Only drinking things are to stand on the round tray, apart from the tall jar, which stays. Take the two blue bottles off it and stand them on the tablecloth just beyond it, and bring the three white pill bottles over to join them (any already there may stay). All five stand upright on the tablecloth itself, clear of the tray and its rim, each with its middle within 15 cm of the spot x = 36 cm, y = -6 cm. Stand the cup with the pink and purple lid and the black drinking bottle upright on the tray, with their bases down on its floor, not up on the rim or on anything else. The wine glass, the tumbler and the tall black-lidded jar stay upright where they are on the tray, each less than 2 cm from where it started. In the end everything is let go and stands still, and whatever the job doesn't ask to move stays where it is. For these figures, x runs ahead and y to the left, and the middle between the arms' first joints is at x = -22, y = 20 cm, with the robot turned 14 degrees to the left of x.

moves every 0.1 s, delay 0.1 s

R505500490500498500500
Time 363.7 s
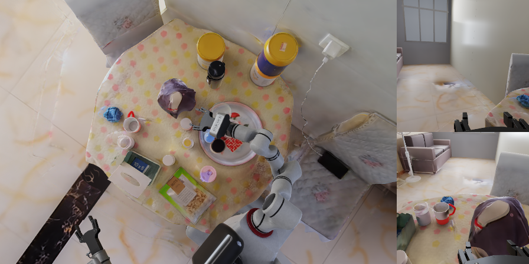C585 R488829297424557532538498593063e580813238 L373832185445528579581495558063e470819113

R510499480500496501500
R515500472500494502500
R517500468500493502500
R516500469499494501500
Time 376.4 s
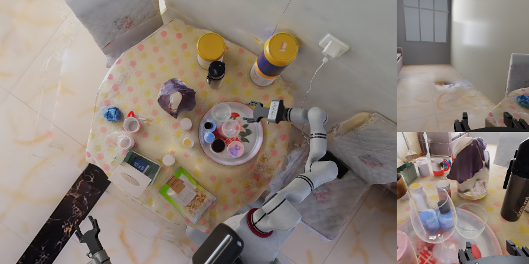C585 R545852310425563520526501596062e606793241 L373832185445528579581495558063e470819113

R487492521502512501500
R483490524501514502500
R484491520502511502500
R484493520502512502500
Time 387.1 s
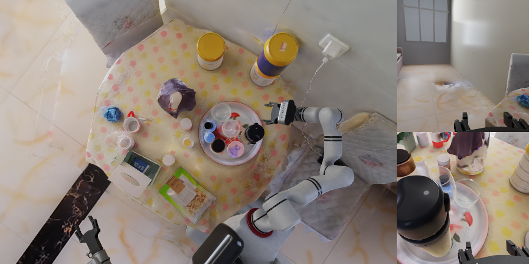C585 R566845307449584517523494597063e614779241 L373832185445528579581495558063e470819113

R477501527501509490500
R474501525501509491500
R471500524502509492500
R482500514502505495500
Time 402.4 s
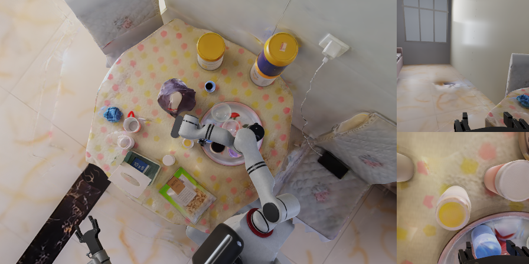C585 R503869278519598494529500596062e535780266 L373832185445528579581495558063e470819113

R502507500
R502507500
R502507500
R501508500
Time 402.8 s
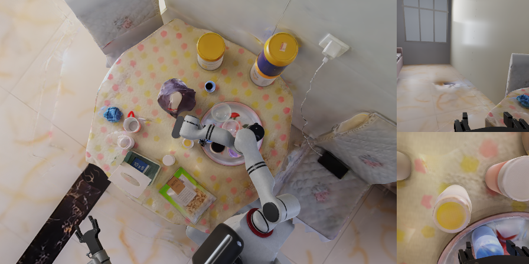C585 R503871278519598494529500596062e535781266 L373832185445528579581495558063e470819113

R501506500
R501502500
hold
hold
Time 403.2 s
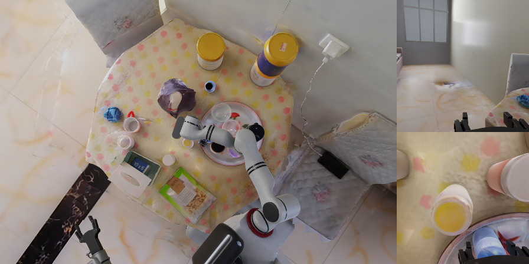C585 R503873278519598494528500596062e535782265 L373832185445528579581495558063e470819113

hold
R500500501500500500460
R500500501500500500460
R500500501500500500460
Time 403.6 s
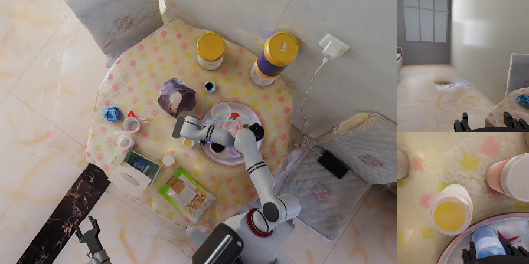C585 R504873278520598494529500596047e535782265 L373832185445528579581495558063e470819113

R499500500500500500460
R499500500500500500460
R499500500500500500460
R500490500
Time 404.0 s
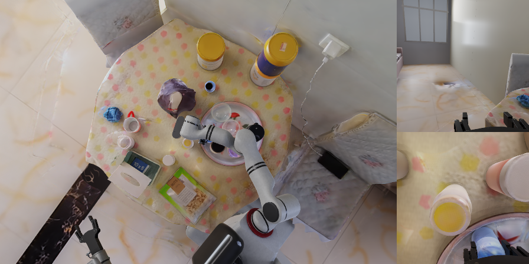C585 R504873278520598494529500596047e535782266 L373832185445528579581495558063e470819113

R500480500
R499472503500501501490
R499470506501502501490
R498467518502507503490
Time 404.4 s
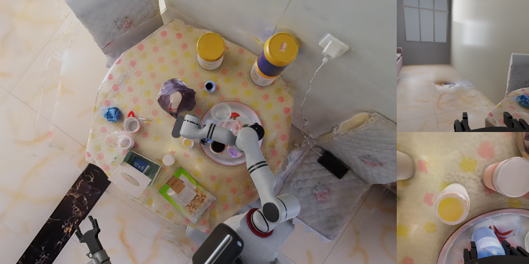C585 R503863279519598494530500595047e537777268 L373832185445528579581495558063e470819113

R497466528502511505490
R499467538503514507490
R500469540504515509490
R501477540505514509490
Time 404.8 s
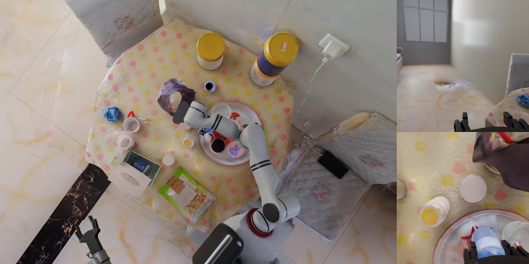C585 R502850292508600495546500589047e540770271 L373832185445528579581495558063e470819113

R502485538505512508490
R502490533504510506490
R502493533504510506490
R501496535505511506490
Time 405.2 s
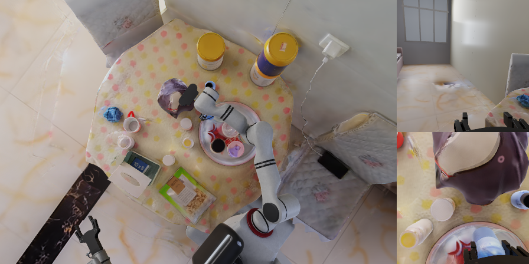C585 R503846307498600501559500580047e545766273 L373832185445528579581495558063e470819113

R502497530505510505490
R504505525504510505490
R505512524504512505490
R509524520504512503490
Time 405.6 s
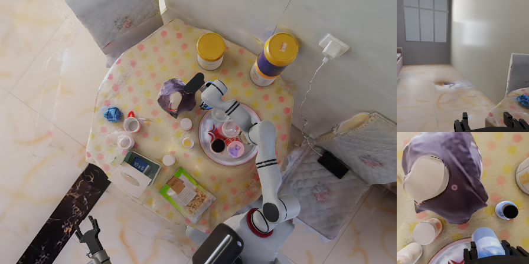C585 R504847318491599509572500570047e547767273 L373832185445528579581495558063e470819113

R507532513503510503490
R506527506502506502490
R504524503501503501490
R501523502
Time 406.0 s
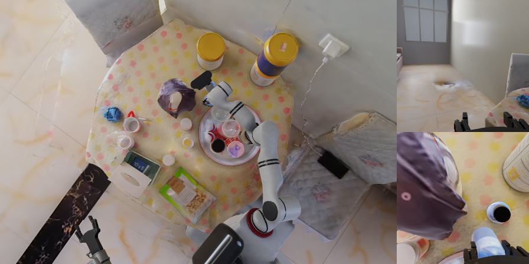C585 R506858322489598513578500563047e550773273 L373832185445528579581495558063e470819113

R502523500500502500490
R501518500
R501515500
R502509500
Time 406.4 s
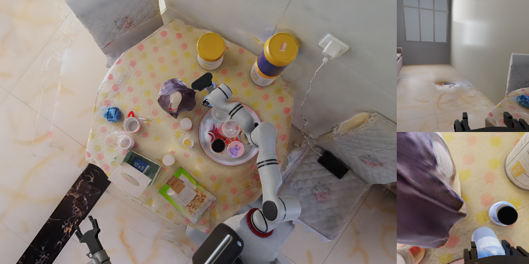C585 R506866323489598514579500561047e549776272 L373832185445528579581495558063e470819113

R500507499
R500507500
R500508500
R500507500
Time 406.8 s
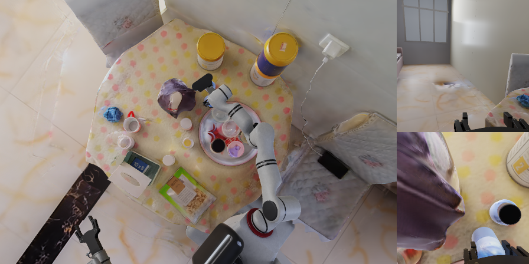C585 R507868323490599514579500561047e548778271 L373832185445528579581495558063e470819113

R499507499
R500507500
R500505500
hold
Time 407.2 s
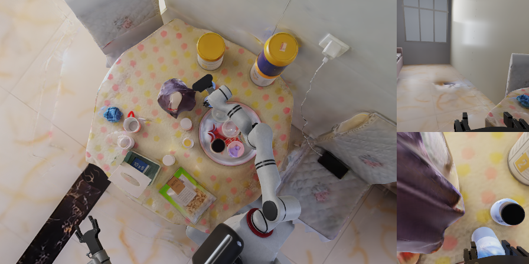C585 R507871323490599514579500561047e547778271 L373832185445528579581495558063e470819113

hold
hold
hold
R500500500500501500517
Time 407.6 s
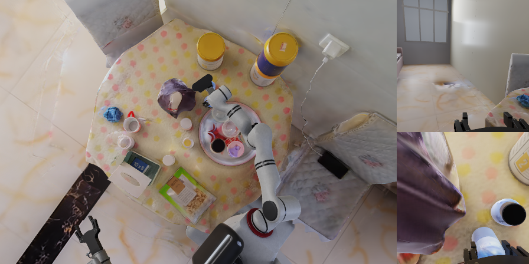C585 R506871323489599514579500561047e547779271 L373832185445528579581495558063e470819113

R500500500500501500517
R500500500500500500515
hold
hold
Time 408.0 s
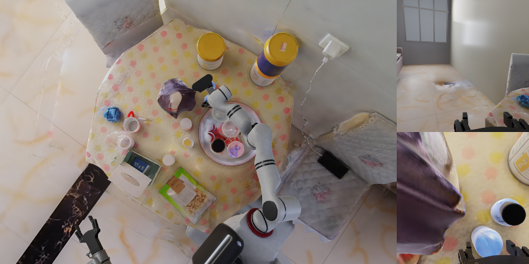C585 R506871323490599514579500561062e547778271 L373832185445528579581495558063e470819113

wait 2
R501491498
R502481497
R503474494
R502471490
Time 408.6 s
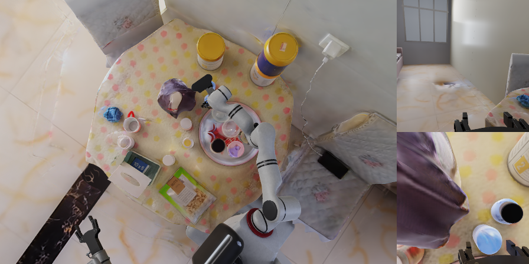C585 R506865321489598514580500561062e551777272 L373832185445528579581495558063e470819113

R496472479501499500500
R491474471
R490481468
R489486471501498500500
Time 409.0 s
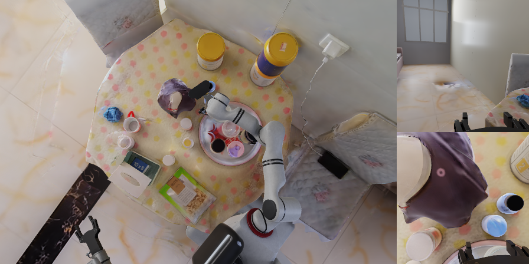C585 R502854309489598514579500561062e557774273 L373832185445528579581495558063e470819113

R489489471
R488491471501498500500
R488493470
R486494470501498501500
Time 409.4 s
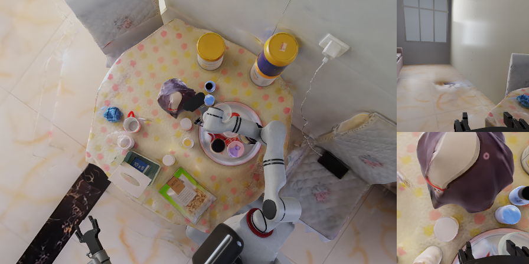C585 R497850297488598515578500562062e557774273 L373832185445528579581495558063e470819113

R486495469
R486495468501498501500
R485496468502497501500
R486497471502498500500e484509496
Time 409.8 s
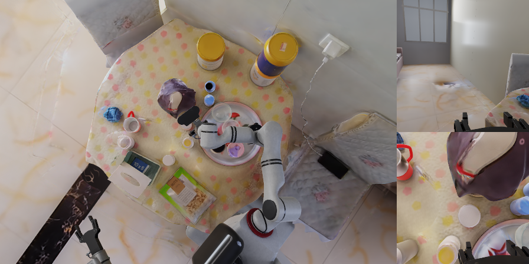C585 R491848284486598517577500564062e553776273 L373832185445528579581495558063e470819113

R487498474501498500500e484509495
R488498478
R491498483501499501500
R494499488
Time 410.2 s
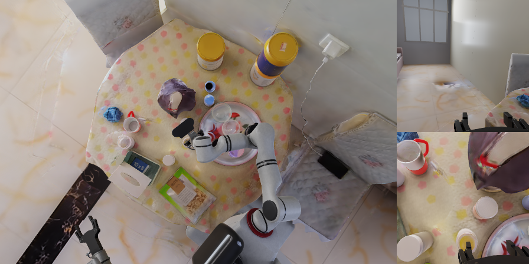C585 R486847275485597518576500565062e548778271 L373832185445528579581495558063e470819113

R496501490
R496501492
R496501492
R496501493500499500500
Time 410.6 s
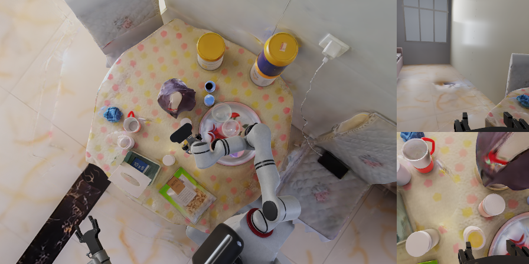C585 R484847272484597518576500565062e546779270 L373832185445528579581495558063e470819113

R497501494
R497501494
R497501494
R498500496
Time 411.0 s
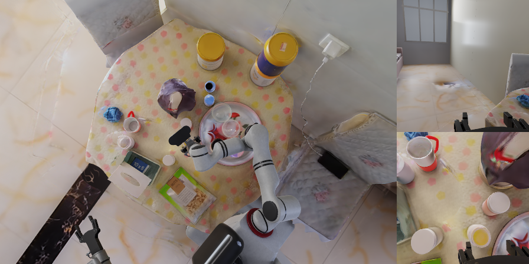C585 R483848269484597518576500566062e544779270 L373832185445528579581495558063e470819113

hold
hold
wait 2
R499509502501499500493
R497518503501499500493
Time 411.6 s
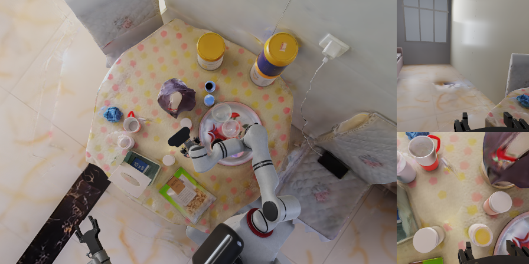C585 R482848268484597518575500566062e544780269 L373832185445528579581495558063e470819113

R498522503500500500495
R498519503
R498516503
R498513502
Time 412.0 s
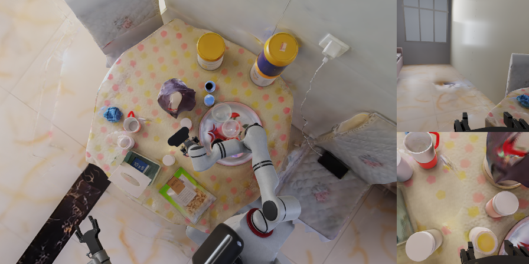C585 R481857270484597519575500566056e544783268 L373832185445528579581495558063e470819113

R499509501
R500507501
R500507502
R500508502
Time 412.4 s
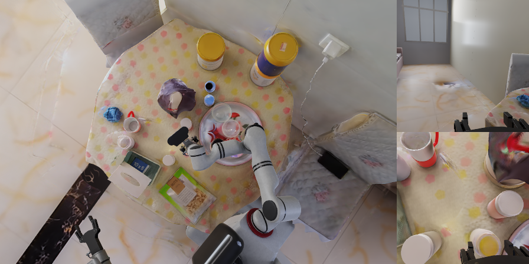C585 R481860270484597519575500566056e544785267 L373832185445528579581495558063e470819113

R499508502
R499508501
R500505501
R501502500
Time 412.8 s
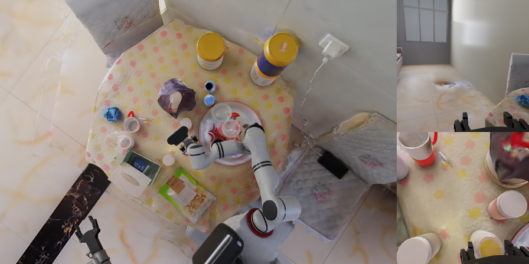C585 R480862271484597519575500566056e544786267 L373832185445528579581495558063e470819113

hold
hold
hold
R501501501500500500460
R500501501500500500460
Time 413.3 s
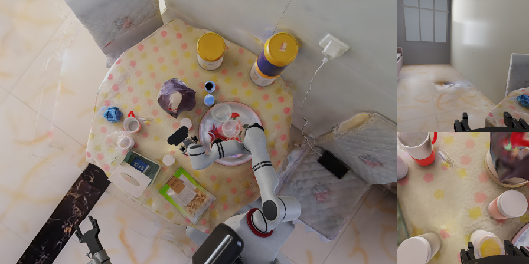C585 R480862271484597519575500566044e544786267 L373832185445528579581495558063e470819113

R500500500500500500460
R500500500500500500460
R500500500500500500460
R500500500500500500460
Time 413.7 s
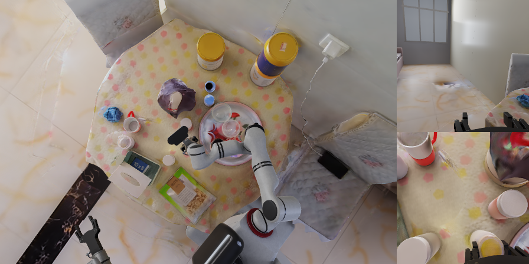C585 R480862271484597518575500566041e545785267 L373832185445528579581495558063e470819113

R501490501
R501479501
R508469510
R517465518
R528466530500502500490
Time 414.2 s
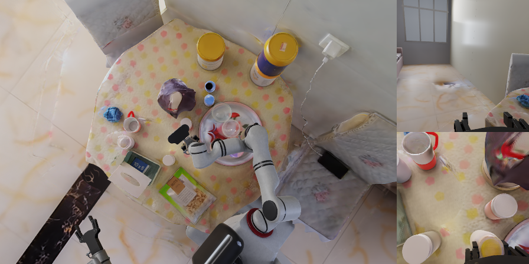C585 R484852274483597518574500567041e548781270 L373832185445528579581495558063e470819113

R532469535
R529477535500503499490
R523484531
R520486529
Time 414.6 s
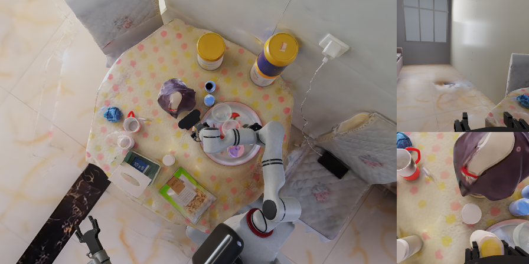C585 R494842287484597518576500565041e557774274 L373832185445528579581495558063e470819113

R513491518
R511493519500502501490e509498500
R513492525500501501490e510497500
R519491533501503500490
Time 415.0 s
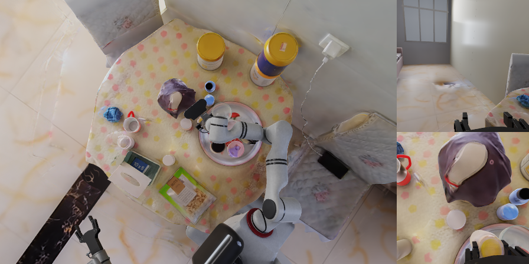C585 R500838297484597518576500565041e562771274 L373832185445528579581495558063e470819113

R511494520
R510495519
R513495526499501500490
R518493534
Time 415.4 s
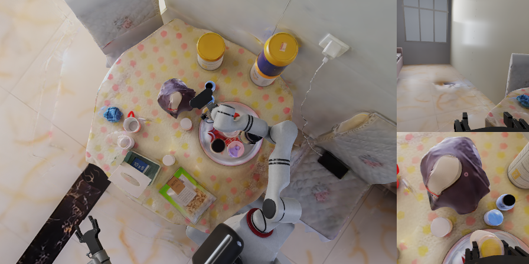C585 R506836307485597519577500563041e565769275 L373832185445528579581495558063e470819113

R509495519
R509497519
R513499526500501501490
R519498533
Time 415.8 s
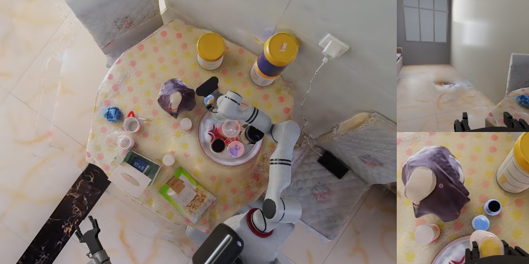C585 R511835317485597519578500563041e566767275 L373832185445528579581495558063e470819113

R511498519
R509504517
R512510523
R512509519
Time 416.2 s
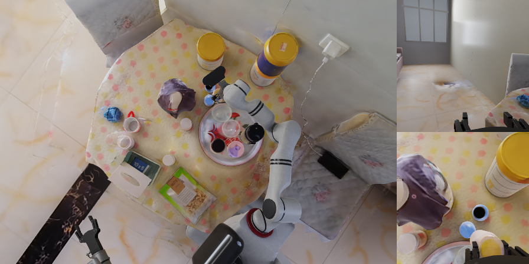C585 R517837327485597519578500562041e566766275 L373832185445528579581495558063e470819113

R507517513500502500490
R505527511
R506528509
R503527505
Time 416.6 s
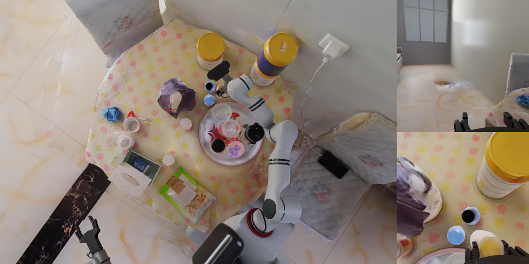C585 R520845331486597519579500561041e564769275 L373832185445528579581495558063e470819113

R501526503
R501524501
R501519501
R500515500
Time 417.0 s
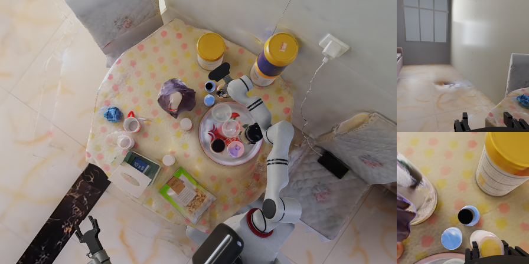C585 R521854333485597519579500561041e563773274 L373832185445528579581495558063e470819113

R500508500
R500507500
R499507500
R499508499
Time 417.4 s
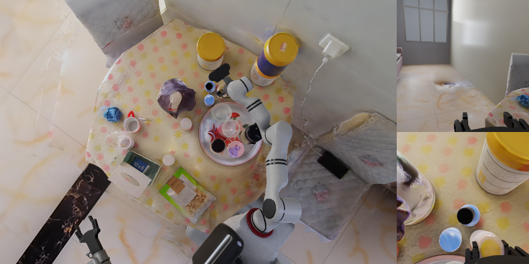C585 R521858333485597519579500561041e562775273 L373832185445528579581495558063e470819113

R500508500
R501508500
R500507500
R499505500
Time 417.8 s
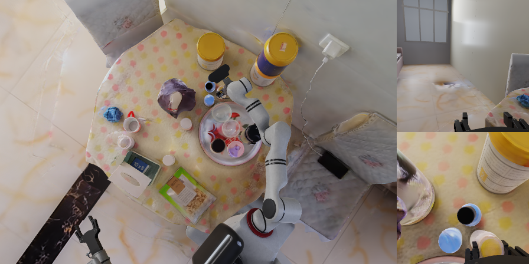C585 R521861333485597519579500561041e561776273 L373832185445528579581495558063e470819113

R500503500
hold
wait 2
R499500500500500500515
R499500500500500500515
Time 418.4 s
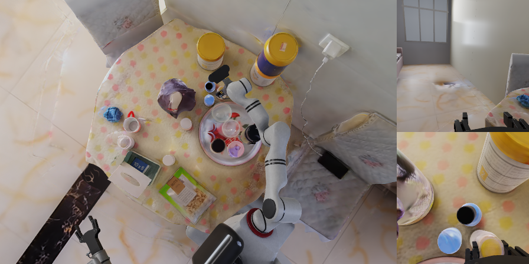C585 R521862333485597519579500561042e561777273 L373832185445528579581495558063e470819113

R499500500500500500513
hold
hold
hold
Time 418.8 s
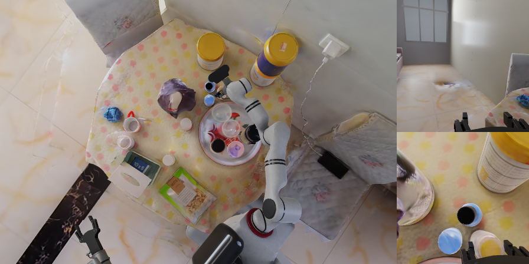C585 R521862333485597519579500561054e562776273 L373832185445528579581495558063e470819113

hold
R502490498
R503480496
R501479493501498501500
R497485490501496501500
R489490483501491501500
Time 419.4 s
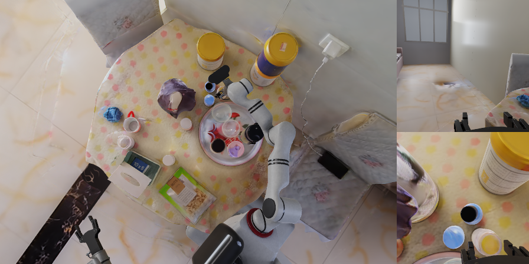C585 R520855330484597520577500563054e566775273 L373832185445528579581495558063e470819113

R480490477502487502500
R485493482501490502500
R487495482501490502500
R482495478502488502500
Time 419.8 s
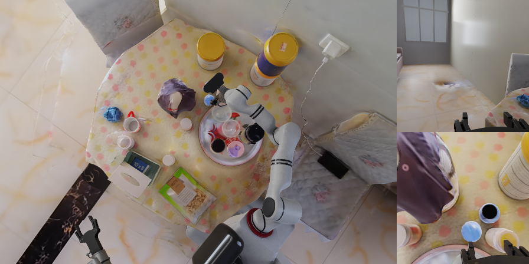C585 R513852322478596519566500575054e570775272 L373832185445528579581495558063e470819113

R481496479502489502500
R482497478502489502500
R479497475502487503500
R482498478501489503500
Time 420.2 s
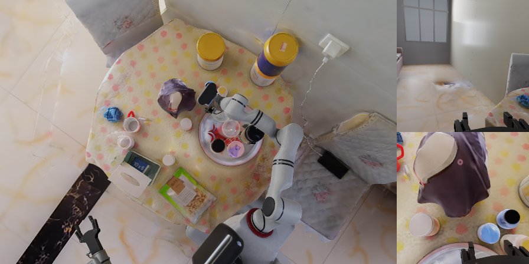C585 R504850312472594518551499586054e572777272 L373832185445528579581495558063e470819113

R483499477501489503500
R479499474501487503500
R481499476501488503500
R481500476501489503500
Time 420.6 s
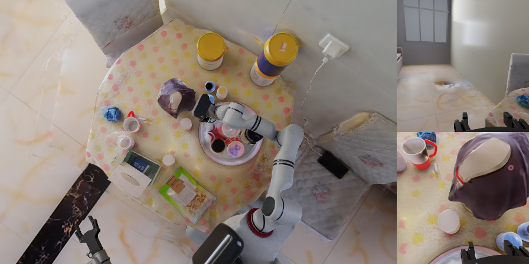C585 R496849303465593514536499593054e573779271 L373832185445528579581495558063e470819113

R480501472501488504500e497512496
R481501474500488503500
R483501474500489503500
R480499471500488504500
